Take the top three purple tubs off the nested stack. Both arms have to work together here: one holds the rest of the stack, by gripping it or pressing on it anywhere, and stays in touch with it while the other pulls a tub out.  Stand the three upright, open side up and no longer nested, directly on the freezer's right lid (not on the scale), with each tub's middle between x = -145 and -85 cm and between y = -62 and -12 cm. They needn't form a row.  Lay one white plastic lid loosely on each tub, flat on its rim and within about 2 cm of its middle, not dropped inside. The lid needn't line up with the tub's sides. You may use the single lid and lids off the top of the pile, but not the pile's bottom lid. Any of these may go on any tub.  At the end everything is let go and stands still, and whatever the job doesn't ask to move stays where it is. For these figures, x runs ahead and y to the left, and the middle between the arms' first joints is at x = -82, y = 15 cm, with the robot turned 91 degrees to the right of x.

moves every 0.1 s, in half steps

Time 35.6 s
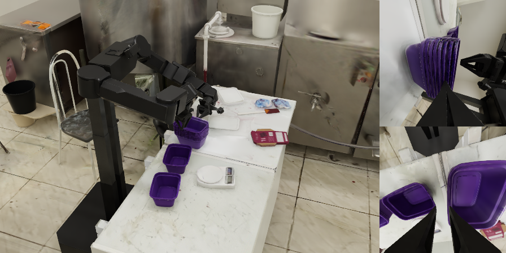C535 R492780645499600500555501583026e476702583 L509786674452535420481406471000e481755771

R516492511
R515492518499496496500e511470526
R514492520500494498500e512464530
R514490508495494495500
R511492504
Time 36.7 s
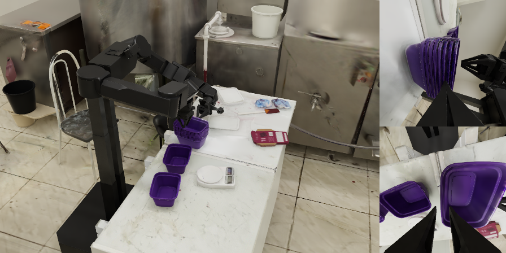C535 R494779649500600500553500585026e477698588 L509786674452535420481406471000e481755771

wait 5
R500508500
R500514500
R500520498
R496522501e503496508
R492526501e504494509
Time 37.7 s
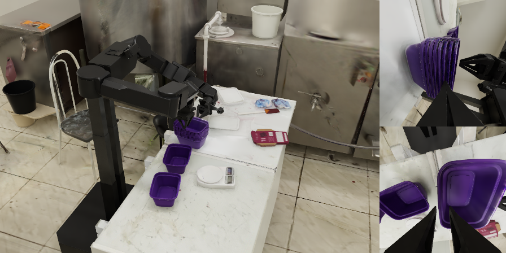C535 R496781649501600501553498585026e478699588 L509786674452535420481406471000e481755771

R495524493
R500512498
R498508500500498500495
R496508501500498502495e501496506
R494508501500498502490e501494506
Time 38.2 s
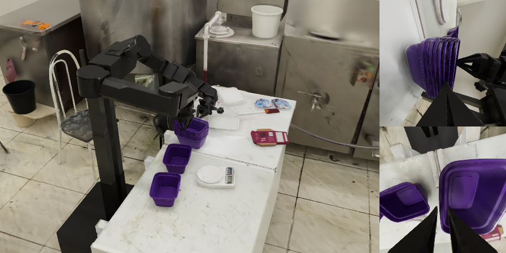C535 R495784648500600500553500585019e478698589 L509786674452535420481406471000e481755771

R497504496498498500490
R500500500500500500492
R498500500500500500494
R498502500500500500495
R498500500500500500495
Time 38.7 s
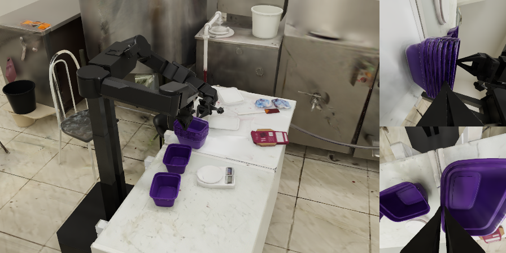C535 R495784648500600500552500585006e478698590 L509786674452535420481406471000e481755771

R498500500500500500495
hold
R498500500500500500505
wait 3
R498492500
R500482500
R502468500 L500500498
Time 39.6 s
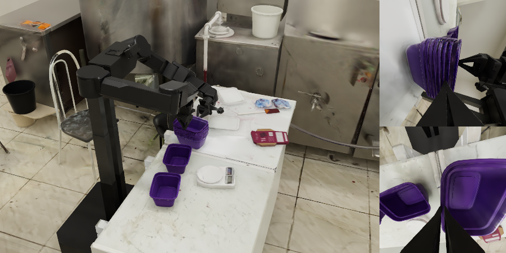C535 R494782648499600500553501585006e478695590 L509786674452535420481406471000e481755771

R504460499
R504446499e493440505
R504436499e489428506
R507426495 L499498496
R504428497 L500498498
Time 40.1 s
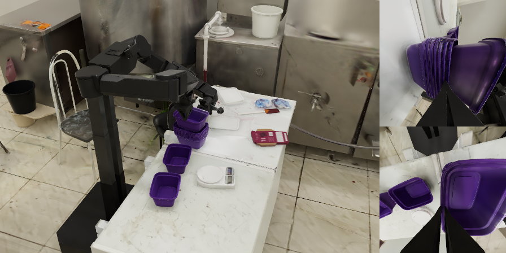C535 R495768648500600499553501585006e476681591 L509786674452535420482406471000e481755771

R502456500 L497498496
R506450497
R498440490502502500500e475438496
R503444493e476438500
R499470462499508496500
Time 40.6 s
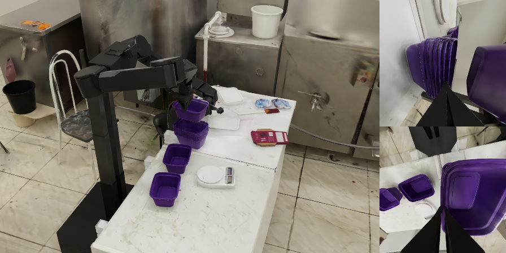C535 R495755648502600500552499585006e471668591 L509786674451535420481406471000e481755771

R480500434500516502500
R472504414498518502500
R477500417500518500500 L508496513500496502500
R477500427500516500500 L517490527
R474504423500518500500 L526486540500494500500
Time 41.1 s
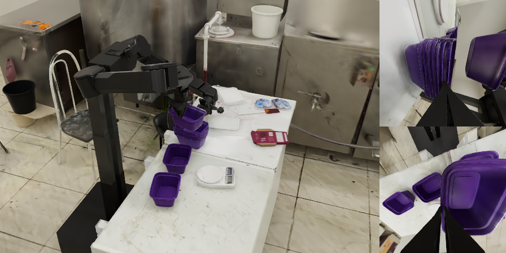C535 R489756631500600500564500577006e463667577 L509784674452533419482406472000e481755771

R483504448500512500500 L525492536502492500500
R483502448500512500500 L527502538506484501500
R483502438500514500500 L526506534509478503500
R476504425500516500500 L526508540511474504500
R485502440500514500500 L518498531506484501500e475500521
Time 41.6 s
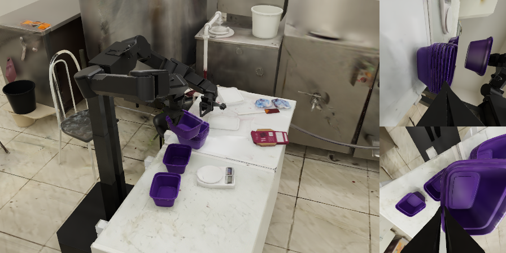C535 R483757616499600501573500569006e454667565 L515785680463537415488407465000e478752776

R485504448500512498500 L513498528504486501500e472508515
R483504440500512498500 L520502521504478501500
R478504423500516498500e440524436 L515504518506476501500
R485502440500516498500e452524450 L509500517504486501500
R483506452502514500500 L510498523504486501500e473514509
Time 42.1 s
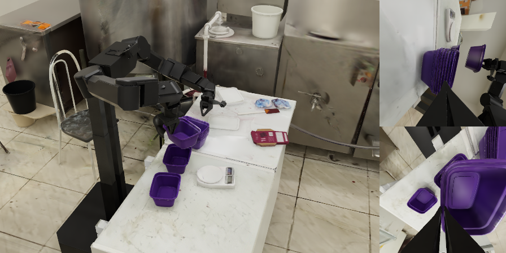C535 R480757602501600499580500560006e442670554 L518786683475540412494409460000e473754779

R477510449502512502500 L521502527506478501500e467518508
R473514432502516502500 L518502523504474501500
R481512449502514502500 L505500507502486502500
R481514453502512502500 L506498509502488502500
R480514443500514502500 L517500515504480501500e474518501
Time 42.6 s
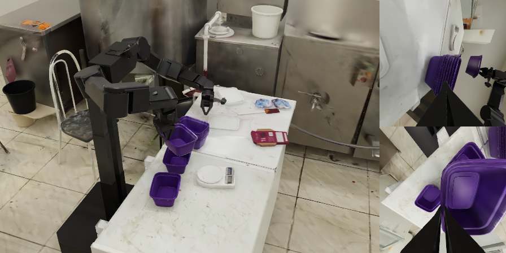C535 R476758591501600499584500554006e433672548 L521786686488544411502410455000e469755781

R474514425502520502500 L516504521507476503500e468522502
R482512444502516502500 L510498510500484502500
R487512450502516500500 L505498507500488502500
R485510440500516500500 L515500516504480501500
R480512424502520500500 L514504520505476503500e473520497
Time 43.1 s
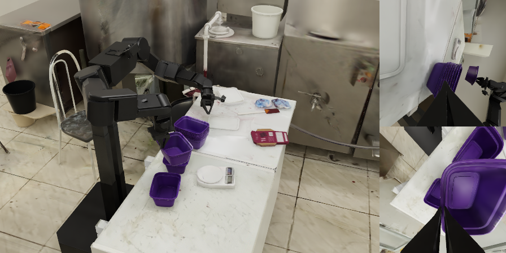C535 R470759575500600499590501544006e420676541 L525788691504550413512414451000e463758781

R483512442502518500500 L506500513502486502500e477522494
R485510448502516500500 L510498508500486500500
R481510438502516502500 L515502514504480501500
R480512422500520500500e447510487 L516504521506476501500
R479512441500518500500e460500493 L508502511502486502500
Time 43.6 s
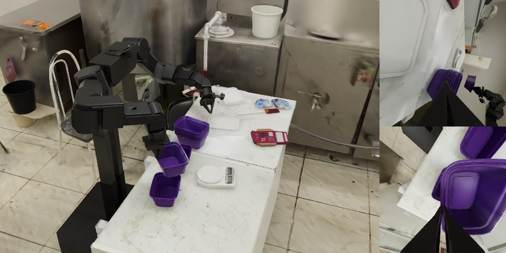C535 R465761561499600500595501532006e408681536 L528789694518553417521416451000e459762780

R480506443498516500500 L506500509502486502500e484520489
R484500434500516498500 L515504514504480501500e483524485
R479502414500522498500 L514500512502476502500
R484504444502518498500 L508502509502486502500
R484508446500516500500 L510498512502486500500
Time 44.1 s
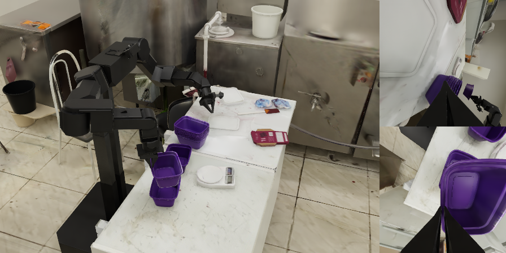C535 R461761548500600500597500522006e399682535 L531790696529557423530418451000e456766778

R478510437500516502500e473502499 L515504518504480501500
R473512417498522500500e467502498 L513504518505476503500
R473508440500518502500 L508502511502486502500
R481504440500518498500 L508500511502486500500
R481504430498518498500 L514506520506480501500
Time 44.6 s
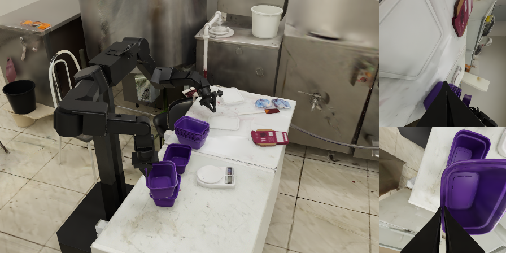C535 R457763537499600500599501513006e395682535 L534791700539560430538420453000e455768776

R475504417498522498500 L515506518505478503500
R476504437500518500500 L510502508502486502500
R477508439500516500500 L514498510502484500500
R477510431498516498500 L517498515506478499500
R471512416498522500500e483520495 L519498515504476501500
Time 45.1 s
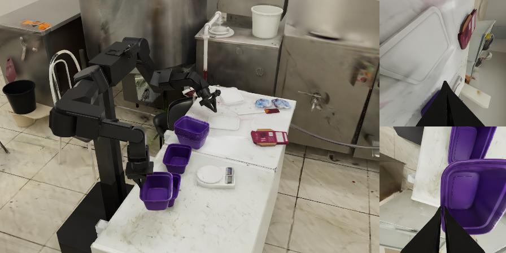C535 R454765523500600500600500502006e392683535 L537794704549565442548424456000e453772772

R475510438498518500500e483522495 L513494506500486500500
R480536457500516500500 L520490509502486498500
R479558463502512502500 L526490518506478497500
R471572452501514504500 L529490513504476497500
R476576466501512504500 L524492510502478500500
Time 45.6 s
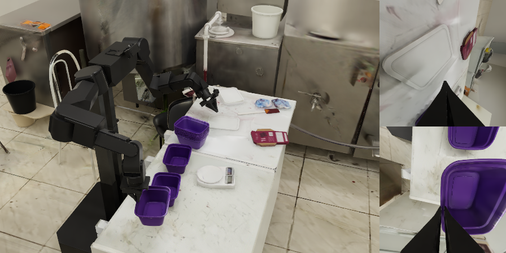C535 R450774511502600500600498492006e392688533 L539796708557569456557428461000e452777765

R480582481501508504500 L525496514504476499500
R482582489501504506500e515544493 L527494515504476497500
R486556492499502506500e511536496 L519494505500486498500
R495544493 L515504503498492500500
R499538494 L514516510500492500500
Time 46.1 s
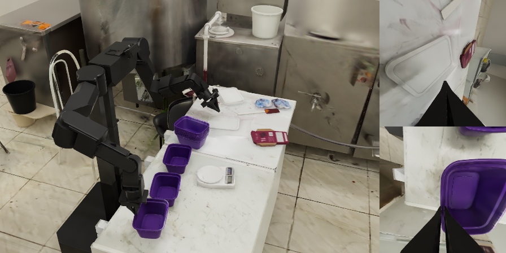C535 R448788509501600500600499491006e395695532 L543796710563570466561428467000e453781759

R493544495 L513522506500492500500
R489540496 L507528507501494504500
R493530493 L506524509501494504500
R491524494 L508520509
R493522495 L505514503
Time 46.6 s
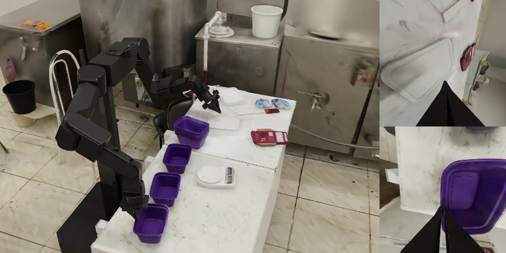C535 R448794509500600500600500490006e398697532 L544799710565569468562428469000e452782757

R493522495 L503512506
R493524495 L503508506
R493522495 L503508506
R491520496 L503508506
R491514496 L503508506
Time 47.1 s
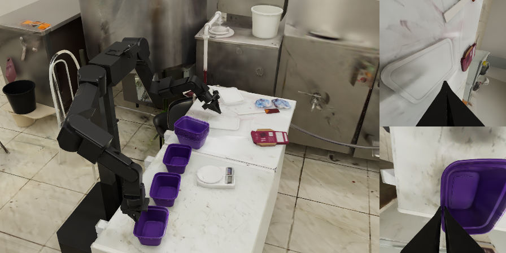C535 R448798509500600500600500490006e399699532 L544800710564570468562428469000e452782757

R491510496 L503506506
R493508495 L503502504
R493508495
R493506497
R493506497
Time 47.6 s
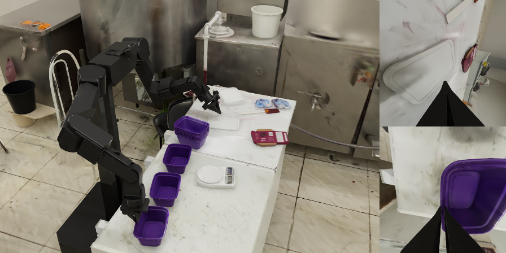C535 R448798509500600500599500490006e400699532 L544800711564570468563429469000e452782757

R493506497
R494504499
R494504499
R494504499
R496504501
R494504501
R496504499
R496502499
R494502499
R496504501
R496504501
R496504499500500500518 L505516495
R496502499500500500518 L513530492
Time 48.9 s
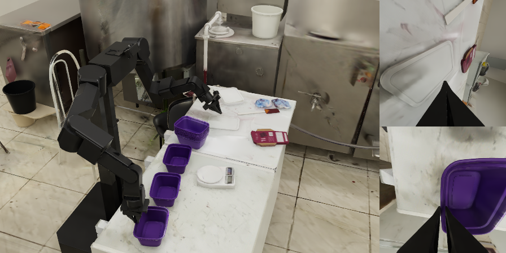C535 R448799509500600500599500490015e399699532 L546801711565569469562428470000e452783757

R496474499500500502512 L510546488
R504438499 L509550484
R516414499499500494500 L505544483
R518408499498498490500 L505536485
R512410498499498492500 L508528486
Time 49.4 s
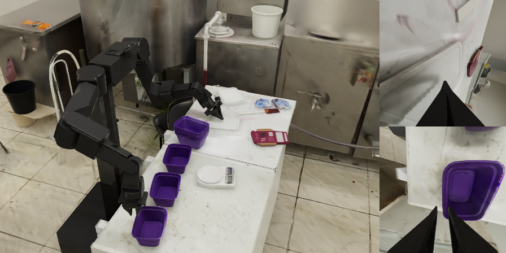C535 R446787509496600500599504489022e396695533 L548810710565570469563428471000e452784755

R513436502501498492500 L506516487
R520438511500498490500 L502508487
R517428517500498490500 L504500489
R523414516499498484500 L502500489
R524432512498496486500 L502502489
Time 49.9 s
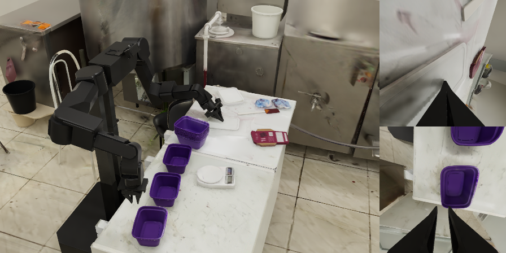C535 R449772511501600500599500489022e390690533 L548813710564570469564429471000e452784754

R527458524499496484500 L502500489
R528470532499496482500 L502502489
R525472536503496481500 L502500489
R517480529501496486500 L500502488
R512486524502498489500 L500502488
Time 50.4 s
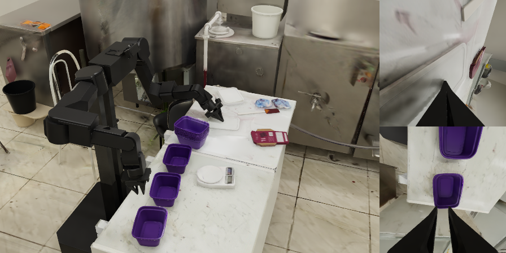C535 R454767517511599500599489491022e386690533 L549813710564570469564429471000e452784754

R512488520503498491500 L500502488
R509488517501498492500 L500504490
R509488517501498492500 L500504490
R507490517501498492500 L499504492
R506490513501498494500 L499502494
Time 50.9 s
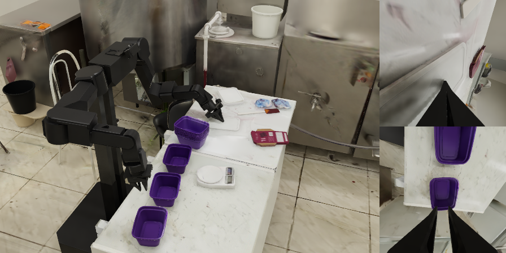C535 R456766520516599500598485492022e384690533 L549813709565570469563428470000e452784754

R501492508 L499506496
R501494504 L500508498
R501494504 L498508500
R501494504 L496508501
R501494504 L496508501
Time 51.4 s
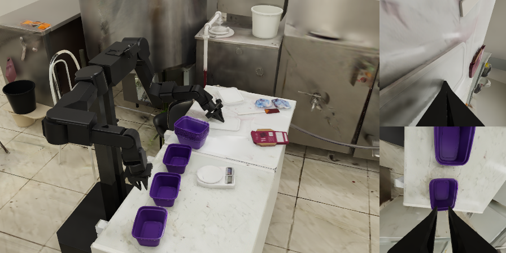C535 R456766521516599501598484492022e384690534 L549813708565569468562428470000e452784754

R500494502 L496508501
R500496502 L496508501
R502496500 L496508501
R502496502e500490502 L496506501
R502496498 L498506500
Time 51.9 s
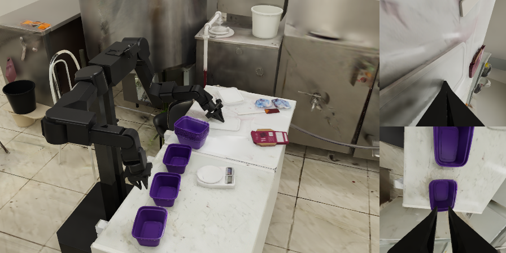C535 R456765522517599502598483492022e383690534 L549813708565569468562428470000e452784754

R499496496 L498504500
R504498497 L498506500
L498504500
hold
hold
hold
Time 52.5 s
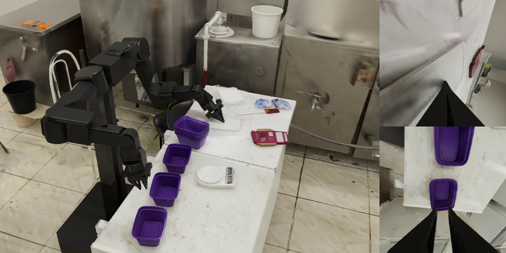C535 R456765521517599501598483492022e383689534 L550813708565569468562428470000e452784754

hold
hold
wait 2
L500504500
L500508500
L498508500
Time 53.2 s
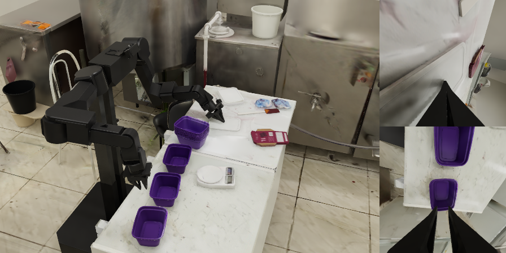C535 R456765521517599501598483492022e383689534 L550813708565569468562427470000e452784754

L496508501
L496508501
L496508501
L496508501
L496508501
L496508501
L496508501
L496508501
L496508501
L496508501
L496508501
L496508501
R517500525500498488505 L494504503
R532500551502496477505 L492500503
R533502571504492475500 L491496504
R511512549502494489500 L492496503
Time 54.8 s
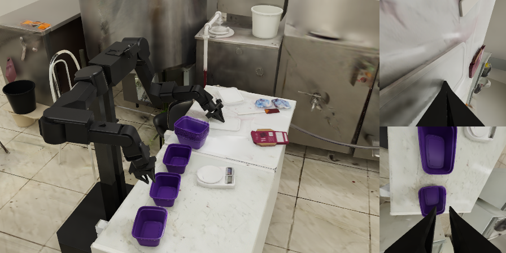C535 R463764529532595502595468493026e381690534 L550813708565569469562428470000e452784754

R511514551502494489500 L482496511
R527508558500496480500 L469496520
R528510578502492479500 L461496529
R510512555502492489500 L470496528
R514510554504492487500 L469496532
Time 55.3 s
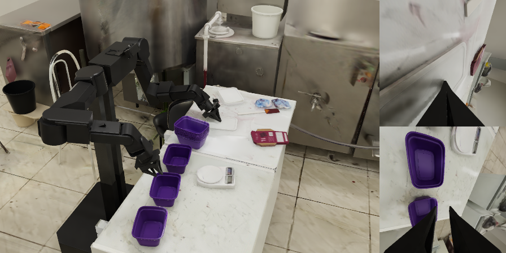C535 R470764540545589503589455495026e380691534 L545813709565569468562428470000e448784755

R527508558502494479500 L464496537
R526512579502492479500 L455498543
R509514559503492491500 L470498534
R511514561504492489506 L470498538
R528510564503494481506 L465498541
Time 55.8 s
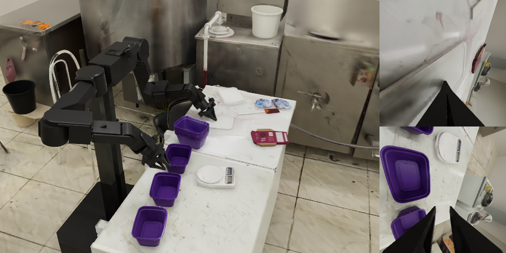C535 R479762550564577503577436496029e381693533 L538813713565569467562427471000e441784758

R525518583503490481500 L454498547
R514518565502490489500e522520496 L468498538
R511518563502490489500e522524496 L470498538
R528508564502494479500 L467498541
R533508581502490477500 L455498545
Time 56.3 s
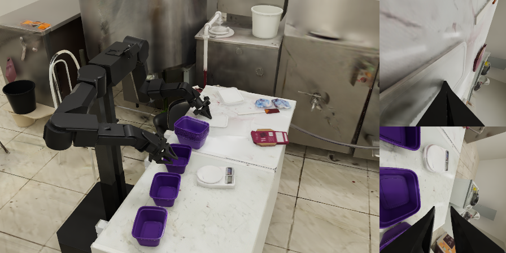C535 R487763563576564505564424497031e387697533 L531813717565569467562427471000e433783762

R518512568502488489500 L466498537
R516514566504490489500 L468498536
R526508564503494481500 L464496539
R527518583503490481500 L455498545
R515518571502490489500 L468498536
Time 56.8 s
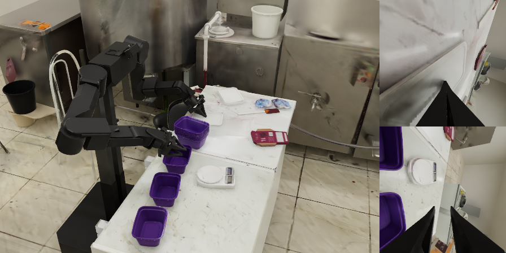C535 R495762577586550509550414500031e398703532 L524813722565568467562427471000e424781766

R513518563502492489506 L470498534
R524512565503494481506 L464498537
R526518579505492481500e554562509 L455498543
R518518566502490489500e540550507 L468498534
R519512551504494487500 L470498534
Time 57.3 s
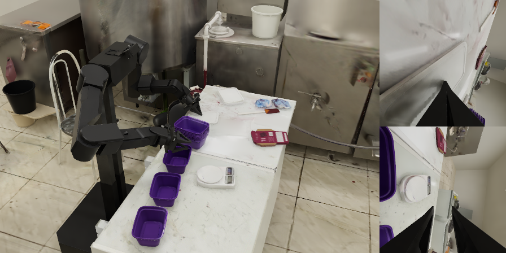C535 R501764591592536514537407501035e409713534 L518813727565568468562427471000e417779768

R531502549500498478500 L466498535
R536514567502496477500 L454498539e448478515
R521518561504492489500 L469498532e465484510
R521514547504496487500 L480496526
R529506546500498480500 L483496517
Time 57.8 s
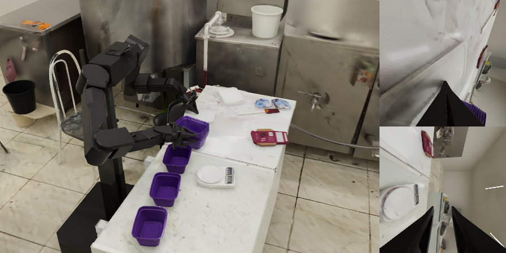C535 R509762601597518515518402502035e420721538 L512813731565569467562428470000e411776770

R536518565502496479500 L479496518
R523514559504494487500 L482498515
R523514547502496487505 L486476515502500500514
R529508546500498480505 L486456513500500498505
R526516540502500487500e524554530 L490456512
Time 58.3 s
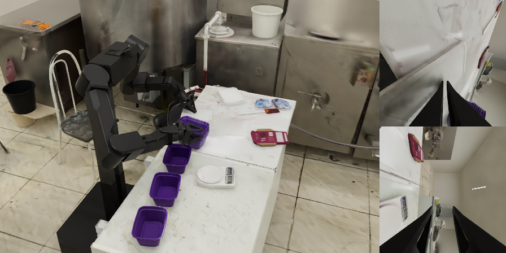C535 R517763614598501518501400501039e430731544 L509812733563571468565430471003e407774771

R508516535e509540519 L478454526496506480504
R497506505 L466444537488510468510
R497506492 L456468547494504479506
R495506495 L455476543492502479509
R495506495 L463464543486508470508
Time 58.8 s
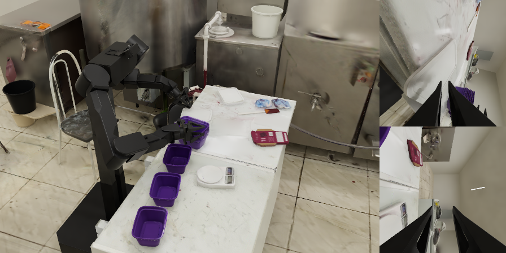C535 R518763617598500519500400500039e432735547 L501805738573553456546415474015e392767773

R495506497 L460476550492502479505
R495506497 L455492555495500485510
R496506501 L466472539489506475510
L467474544492502479506
L475488539498500488500
